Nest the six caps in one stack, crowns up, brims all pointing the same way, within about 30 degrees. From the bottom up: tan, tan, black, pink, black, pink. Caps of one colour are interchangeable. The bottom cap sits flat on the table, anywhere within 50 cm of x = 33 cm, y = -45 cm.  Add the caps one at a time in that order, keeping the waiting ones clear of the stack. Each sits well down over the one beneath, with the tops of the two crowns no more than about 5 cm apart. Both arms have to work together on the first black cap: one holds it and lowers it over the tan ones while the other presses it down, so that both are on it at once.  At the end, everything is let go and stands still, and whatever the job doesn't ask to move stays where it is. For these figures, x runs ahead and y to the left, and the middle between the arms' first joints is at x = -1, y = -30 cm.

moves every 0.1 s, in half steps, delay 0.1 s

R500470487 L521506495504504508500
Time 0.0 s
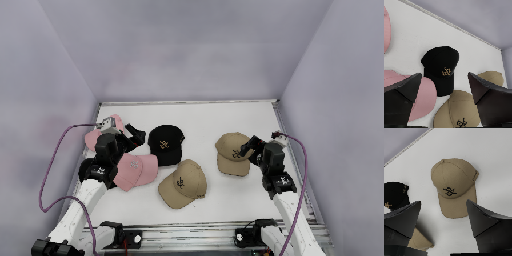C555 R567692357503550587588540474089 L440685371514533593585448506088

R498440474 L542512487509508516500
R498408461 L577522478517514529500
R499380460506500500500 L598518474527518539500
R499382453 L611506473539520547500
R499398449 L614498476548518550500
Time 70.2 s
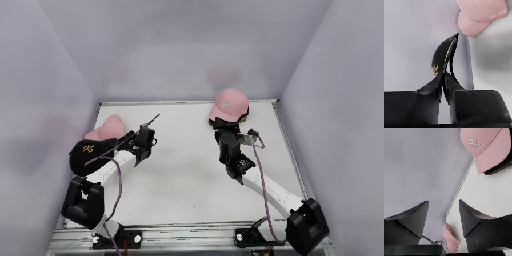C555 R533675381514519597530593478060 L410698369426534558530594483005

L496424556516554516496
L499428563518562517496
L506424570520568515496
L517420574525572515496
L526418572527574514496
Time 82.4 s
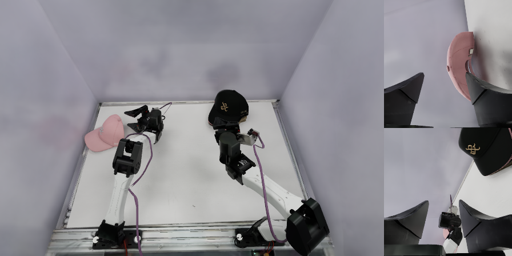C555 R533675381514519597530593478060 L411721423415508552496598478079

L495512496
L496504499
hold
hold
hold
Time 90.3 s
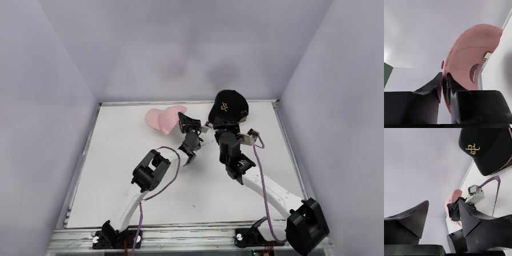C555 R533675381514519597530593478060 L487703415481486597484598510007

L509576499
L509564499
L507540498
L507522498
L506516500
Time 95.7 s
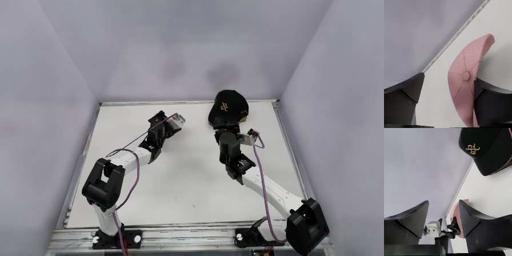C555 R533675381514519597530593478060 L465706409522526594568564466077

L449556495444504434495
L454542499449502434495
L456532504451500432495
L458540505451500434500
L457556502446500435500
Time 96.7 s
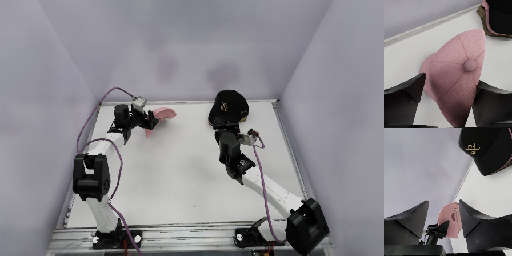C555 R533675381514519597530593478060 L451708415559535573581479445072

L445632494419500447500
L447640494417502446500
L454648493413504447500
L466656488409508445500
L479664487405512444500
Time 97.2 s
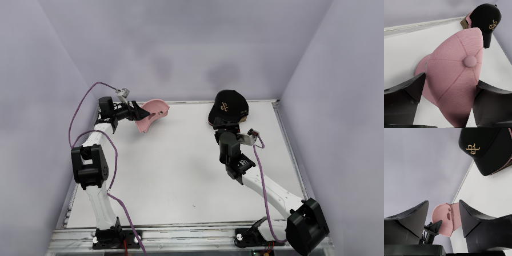C555 R533675381514519597530593478060 L440706421574526562564443448072

L484668484401512443500
L493672483402514445500
L505676479404514448500
L515660474414514454500
L515632480428510465500
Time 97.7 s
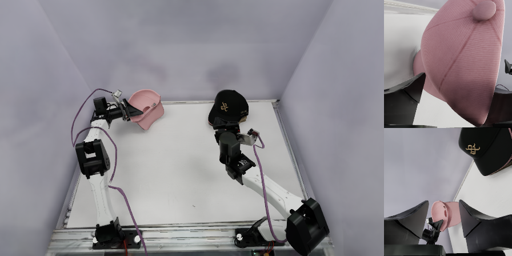C555 R533675381514519597530593478060 L432716426587517547535412467073

L524620479440506477500
L533616473445506483500
L536616470449504489500
L538616471451504489500
L536612474454502493500
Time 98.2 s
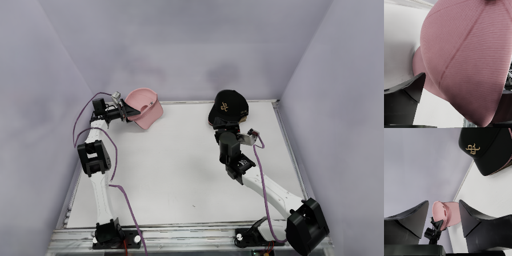C555 R533675381514519597530593478060 L430717426589514544528408473073

L536610476458502494500
L535608478460502495500
L533608478460502495500
L535606478460502495500
L532608475457498502490
L527606471454494510490
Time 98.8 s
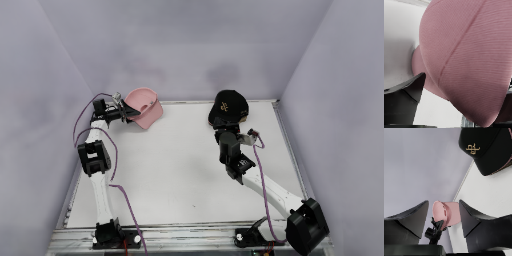C555 R533675381514519597530593478060 L430718426589514543527407474072

L526608467450490517478
L525608464449486525483
L528606463446484528472
L529602459448486529481
L530598455448486529470
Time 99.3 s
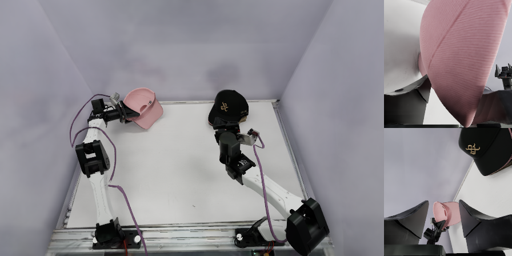C555 R533675381514519597530593478060 L428720425584525548537409484040

L531574453456490529481
L523540464471494524472
L510506476484496516483
L507502481490498511486
L505506480491500508486
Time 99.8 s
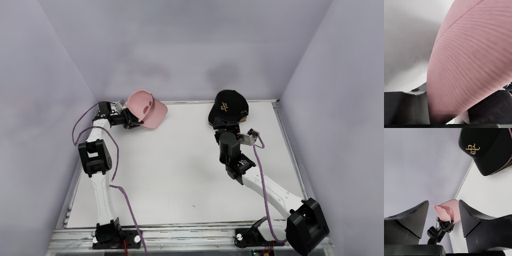C555 R533675381514519597530593478060 L432730421578543546547412502015

L505506480491500508486
L504506482491500508490
L504506482490500505490
L503508484490500503490
L503510486492500499490
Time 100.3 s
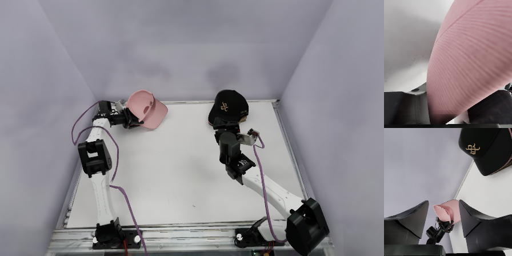C555 R533675381514519597530593478060 L432730420576546546550414503015

L504512489492500499490
L503512492492500497490
L502512494492500497490
L504512495494500498490
L504510495
L503510497
L503510497
L503510497
L501510496
L503510497
L503510497
L501510496
L501510496
L501510496
L501508496
L501508496
R484510509501492504500 L507486492491498495490
R469522521504484508500 L513464486487498489490
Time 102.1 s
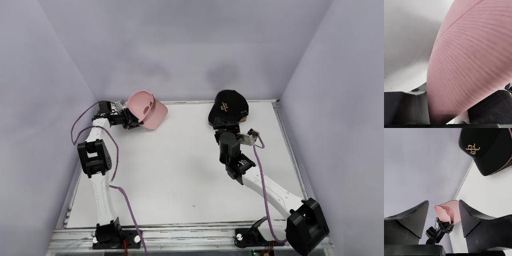C555 R533675381514519597530593478060 L432729420575547546551414504015

R443540537506468515500 L526436473475496481490
R422558549508458520500 L538408462469494473490
R408570557511446525493 L552398454463492466490
R393566558515438530493 L560388455465492460490
R389558553521432537489 L562376460470492458490
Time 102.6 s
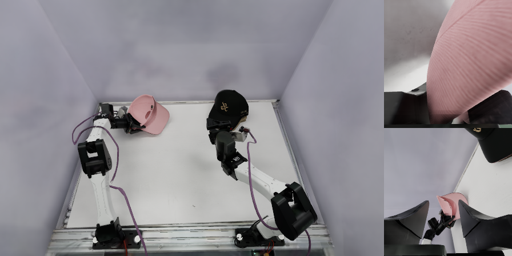C555 R523687389495520598526595482056 L437730410579551535540415534015

R389546546526430541494 L560372468473490455490
R393536535530428542495 L553366470476490454490
R399522531534428543500 L550360473478490452490
R409496524538432543500 L545356480487494453490
R418480516541436541500 L543356485493496453490
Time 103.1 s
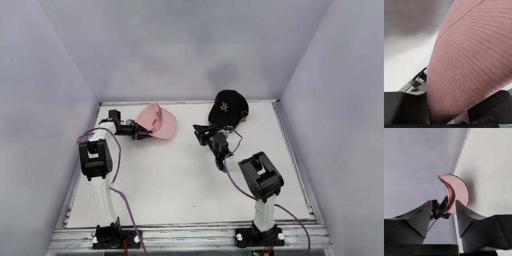C555 R506712399457514589512599490047 L449724397586545523518431570015

R437466504539446535500 L534360493502498456490
R449464500536454529500 L525368496509500461490
R469458491529468521500 L510380508521500469490
R484454492523480514500 L500390517531502477490
R494456492518488510500 L495400520537502483490
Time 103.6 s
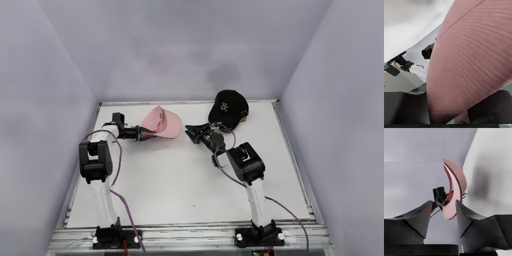C555 R495716402435496575497600503047 L456717392592534519504445583015

R499460496514492507500 L495406520539502486490
R500466500513496506500 L495408520540502488490
R501470503511496506500 L494408517540502488490
R501474503509498503500 L494414517539504490490
R502484501506498502500 L495432513532504492490
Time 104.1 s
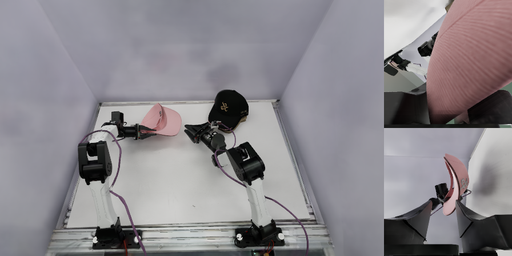C555 R495712402432490573493599508047 L456711393593530520501441581015

R500496500 L496462511523502495490
L497488514515502499490
L498500512508500501490
L499504508
L498508506
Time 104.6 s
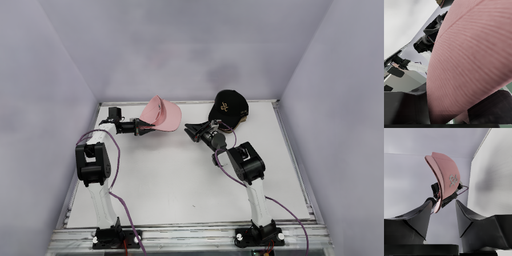C555 R495710402431488572492599510047 L456703394595524522501432573015

L499512502
L499512502
L499512502
L499512502
L499512502
L499512502
L500512500
L500512500
L500512500
L500512500
L500510500
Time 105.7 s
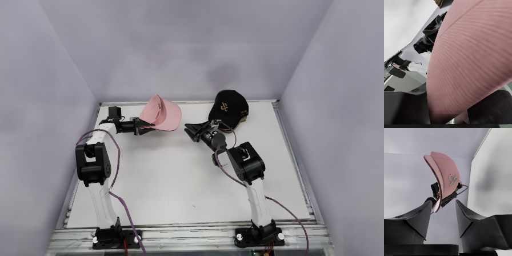C555 R495710402431488572492599510047 L456703395595524522501431572015

L500506500
hold
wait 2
R485496506501502498500
R472492514
R461488521501504496500
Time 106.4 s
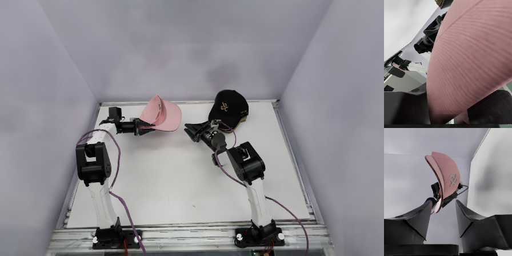C555 R495710402431488572492599509047 L456704395595524522501432573015

R455494520500504494500
R458510511498504493500
R465520509495504490500
R473526510494506492500
R476524513494506492500
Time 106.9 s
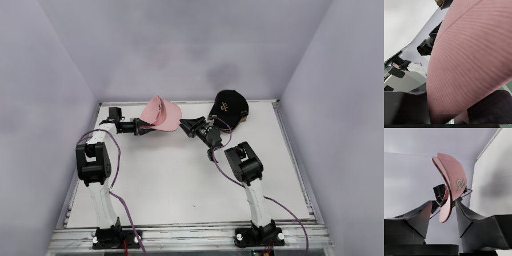C555 R488705406432487572493599512047 L456704395594524522501432573015

R475520511496506492500
R474520508496504492500
R475518506496504492500
R477520507496504492500
R482522504498504493500
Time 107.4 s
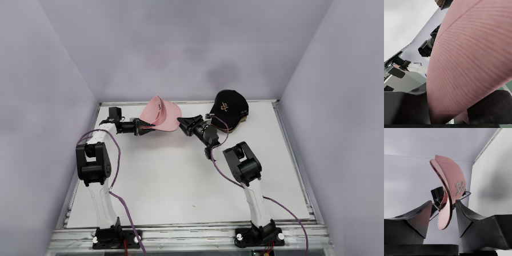C555 R485705408433489574496599511047 L456704395594525522501432573015

R487522502498504495500
R490524499498502495500
R490522499
R491520497
R491518497
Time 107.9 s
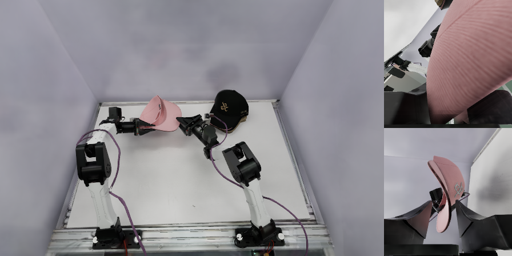C555 R484705409434491574498599510047 L456704395594525522501432573015

R491516497
R494510498
hold
hold
R502496501
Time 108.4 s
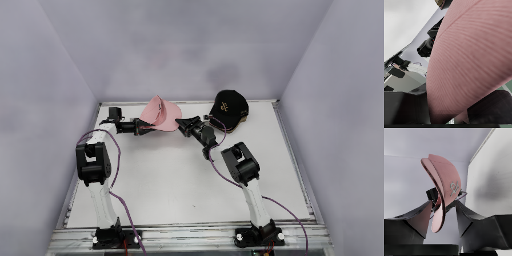C555 R483708408434493574499600509047 L456704395594525522501432573015

R502496501
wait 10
R502498501502500501460
R502498501502500501460
R502498501502500501467
R502496501502500501494
R502496501502500501495
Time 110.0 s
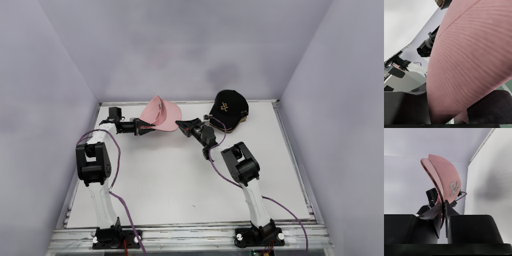C555 R483708408434493575499600509007 L456704395594524522501432573014

R502496501502500501495
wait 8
L499500502502500501527
L499498502502500501527
L499498504502500501540
L501496504500500500522
L496494501500500500515
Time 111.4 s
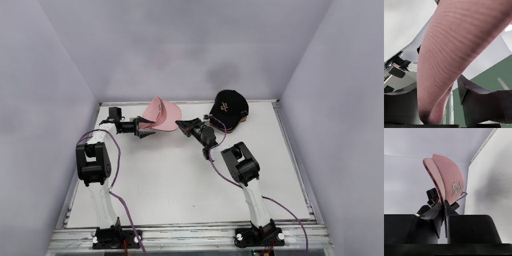C555 R483707408434492574499599511005 L456704395594524522501431573050

L491490497
L473484486
L457474477
L433460462
L418448451
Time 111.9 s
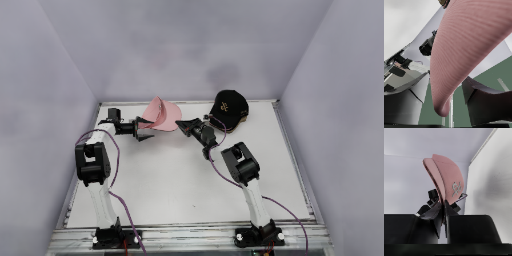C555 R483707408434492574499599511005 L454705392594526521502433574059

L411438438
L414432430
L432438434502502494500
L448448442500504494500
L472470459496504492500
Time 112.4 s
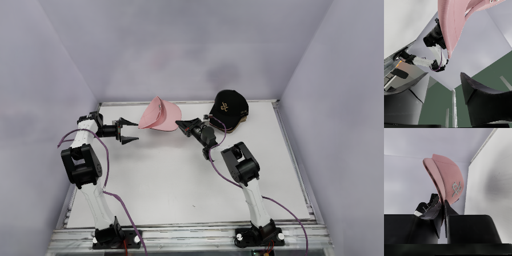C555 R483707408434492574499599511005 L437697384593527524503430571059

L488480475494502492500
L496492488494500492500
L497498497494500494500
L496498501494498494500
L496498501492498493500
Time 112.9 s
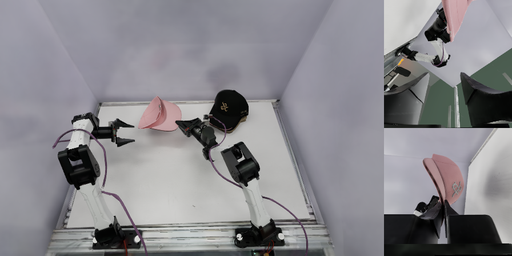C555 R483707408434492574499599511005 L435694379594526521504429570059

L494498504494498494500
L494496504498498495500
L494494504
L497492503
L499492502
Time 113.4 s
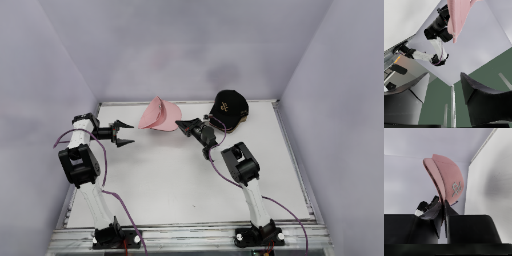C555 R483707408434492574499599511005 L435694379595525521502431573059

L501494503
hold
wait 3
R504480499504502495496
R509460499507504492496
R522422499514508484496
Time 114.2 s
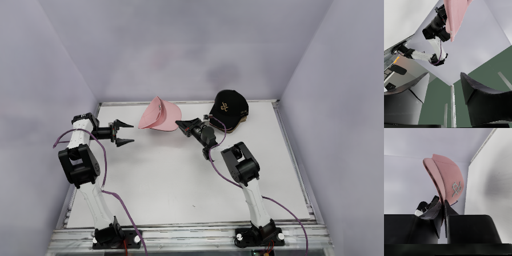C555 R483708408434493575500600510005 L435694380595524522501431572059

R531380496525512477496
R550338496539518467496
R566320497550522458496
R575350503553528451496
R578394508549530443496
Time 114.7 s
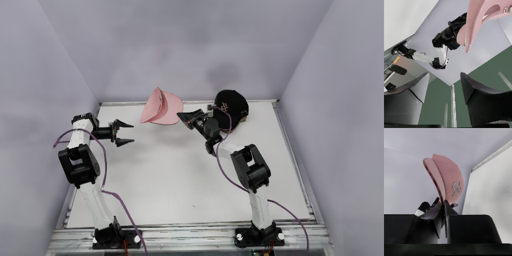C555 R489683408438487577517594529005 L434694380595524522501431572059

R574436513544532439496
R569456515540534438496
R569452513541534436496
R573436510545534437496
R573424508549534438496
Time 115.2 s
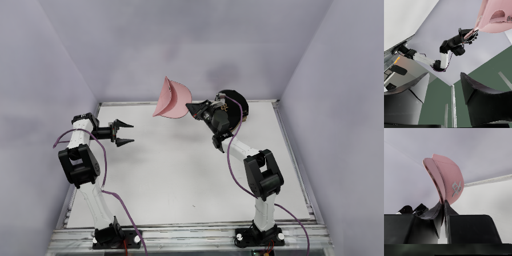C555 R499675411446489583551574544005 L434694380595524522501430572059

R574414506551534439496
R572416506551536439496
R570420505549536438496
R570418505547536438496
R571418503547538438496
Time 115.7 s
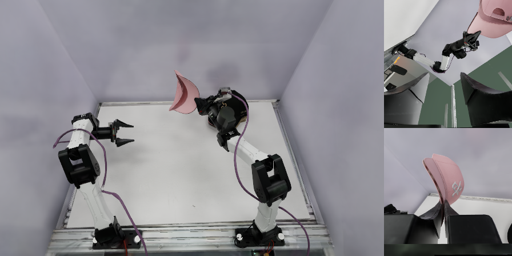C555 R508667412454485588577543548005 L434694380595524522501431572059

R570416501545540437496
R566414497546540435496
R563416494544540435496
R560416493542540434496
R557420488539542435496
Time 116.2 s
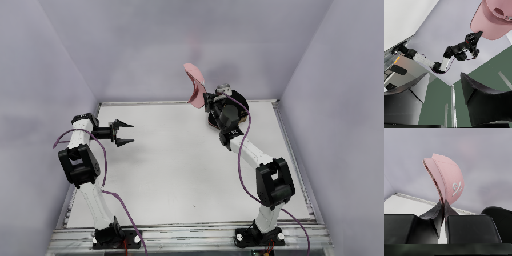C555 R517661414464481591593502537005 L434694380595524522501431572059

R553424487535542434496
R547428480534542433496
R538430475532542433496
R529436470527542433496
R526444469523542432496
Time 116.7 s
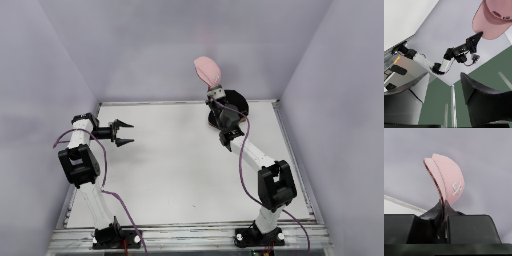C555 R524656414476478595591462514005 L434694380595524522501431572059

R524456466520542431496
R522466465515542431496
R519480462511542430496
R516494461508542429496
R512516460501540429496
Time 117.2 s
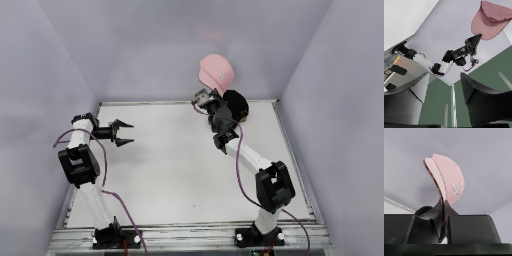C555 R525655411489479597567426491005 L434694380595524522501431572059

R509534461498540427496
R504554463493538428496
R500570468489538427496
R498604480487536426496
R499634489484534425496
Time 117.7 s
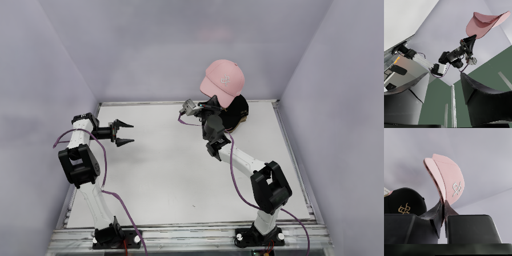C555 R524662406500483599535408484005 L434694380595524522501431572059

R505644498485530433496
R508632501489526441496
R508594501495518458496
R507562498502512471496
R506526494504508482496
